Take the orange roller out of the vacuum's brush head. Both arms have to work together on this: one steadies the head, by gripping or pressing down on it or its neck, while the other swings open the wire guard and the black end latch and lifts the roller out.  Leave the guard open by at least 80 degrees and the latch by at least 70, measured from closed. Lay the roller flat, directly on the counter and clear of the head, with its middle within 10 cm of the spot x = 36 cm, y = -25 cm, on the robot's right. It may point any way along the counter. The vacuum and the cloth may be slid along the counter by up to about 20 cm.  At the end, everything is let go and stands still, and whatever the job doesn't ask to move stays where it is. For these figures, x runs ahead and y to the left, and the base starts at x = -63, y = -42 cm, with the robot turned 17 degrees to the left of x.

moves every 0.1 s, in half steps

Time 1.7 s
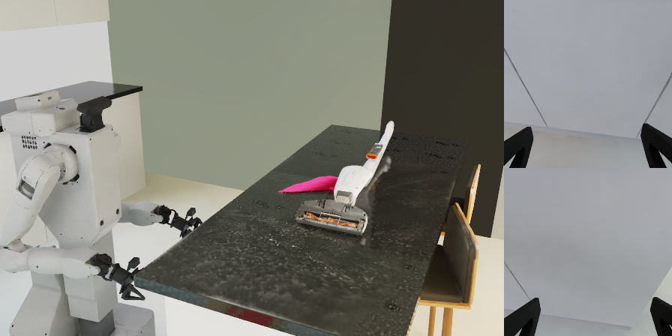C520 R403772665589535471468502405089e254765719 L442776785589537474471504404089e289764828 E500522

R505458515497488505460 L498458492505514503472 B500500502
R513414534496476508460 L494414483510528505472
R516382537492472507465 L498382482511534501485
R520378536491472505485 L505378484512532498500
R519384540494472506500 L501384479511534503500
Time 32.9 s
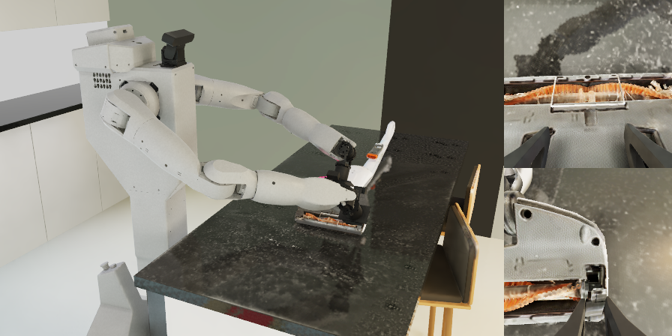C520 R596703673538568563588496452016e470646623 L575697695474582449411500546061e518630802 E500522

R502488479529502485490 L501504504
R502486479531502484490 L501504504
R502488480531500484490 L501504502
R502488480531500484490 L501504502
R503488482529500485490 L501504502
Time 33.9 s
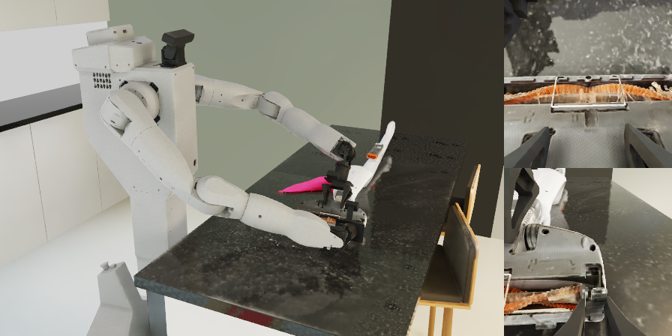C520 R594703670549518585587499451016e464660629 L574697695473582449411500546061e518630802 E500522

R509486489 L503504501
R511484488 L503504501
R510484486 L503504503
R507488489 L503504503
R505490490 L503504503
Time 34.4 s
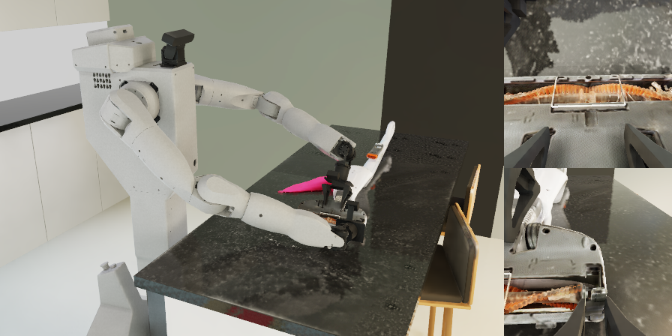C520 R594703670548519586587499452016e465659630 L574697695473582449411500546061e518630802 E500522

R503492491 L503504503
R504492492 L503504503
R504494492 L503504503
R504494492 L503504503
R502494493 L503504503
R503494495 L501504504
R503494497 L501504504
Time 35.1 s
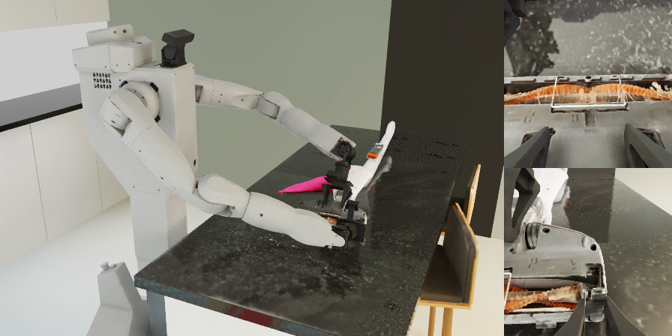C520 R594703670547520586588499452016e465659629 L575697695474582449411500546061e518630802 E500522

R504496499 L502504506
R502496499 L502504506
R502496499 L502504506
R502496499 L502504506
R501496498 L502504506
L502504506
L502504506
R502496499 L502504506
L502504506
L502504506
L502504506
R502496499500502500540 L502504506
R501496498500502500540 L502504506
R486484490499498502540 L502504506
R471476494497492505540 L500504506
R465478502488494508533 L500504506
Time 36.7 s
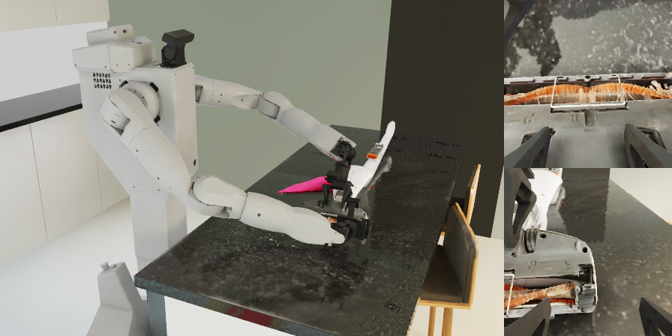C520 R594698665550520584586498450072e463658625 L575697695474582449411501546061e518630802 E500522

R461490510479494513518 L500504506
R453498525474492516505 L502504506
R455498531472492517500 L502504506
R455492537471490515500 L500504506
R457490538471490515500 L500504506
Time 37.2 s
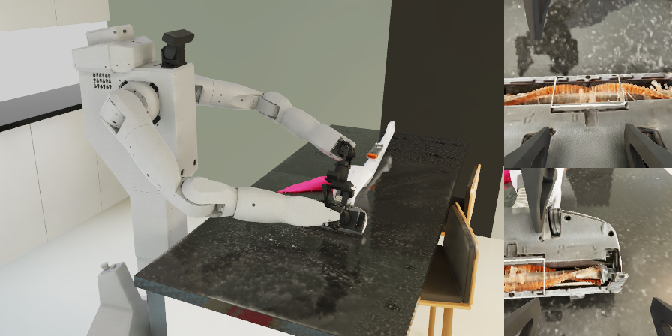C520 R585697667543547577588499452089e456654610 L575697695474582449411501546061e518630802 E500522

R456494541473492515500 L500504506
R455500543475492514500 L500504506
R451508551483492512500 L502504506
R454512554490494509500 L502504506
R460514552494494506500 L500504506
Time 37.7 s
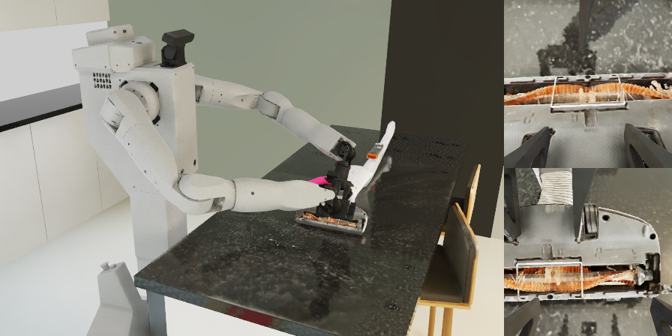C520 R577695675537562569589499454089e454650606 L575697695474582449411501546061e518630802 E500522

R463518545494494506500 L500504506
R466520538495496506500 L502504506
R471516534497496505500 L500504506
R473516529497496505500 L500504506
R477514526497496505500 L500504506
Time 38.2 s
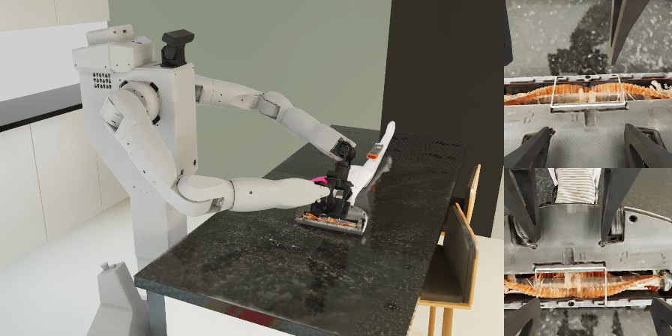C520 R573697680535565567589499454089e453651605 L575697695474582449411501546061e518630802 E500522

R477512528499496504500 L500504506
R477514528 L502504506
R475514529497496503500 L502504506
R478514524497496505500 L500504506
R483510520499494504500 L502502506
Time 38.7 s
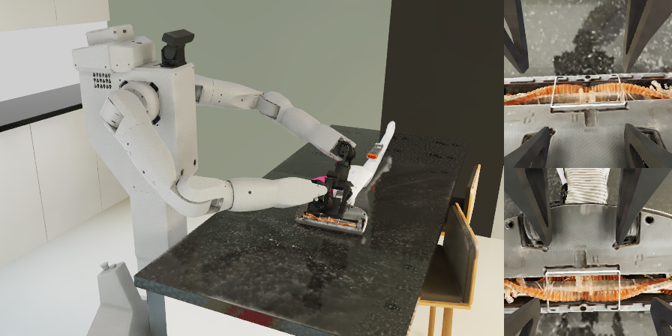C520 R571698683534567566589499455089e452652605 L575697695474582449411501546061e518630802 E500522

R486508517 L502502506
R487508519 L500504506
R487508519 L500504506
R489508518 L502504506
R491504511 L502504506
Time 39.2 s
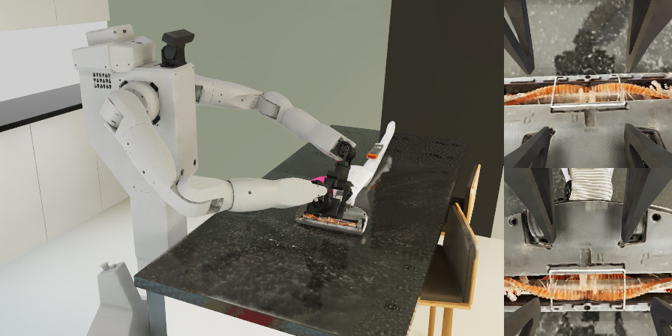C520 R570699683533567566590500456089e452652605 L575697695474582449411501546061e518630802 E500522

R495502510 L500502506
R496500507 L500502506
R497500505 L500504506
L502504506
L502504506
